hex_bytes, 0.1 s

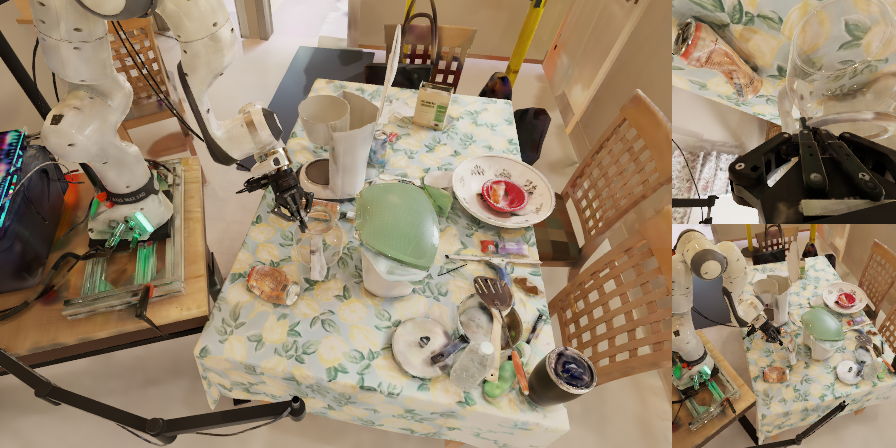R -82 792 652, 39 68 -62, 81 6 58, 5. Camera 932, 1 77 64, 100 -1 0

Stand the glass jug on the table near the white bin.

7FF7FF7FA8047F680BFFF
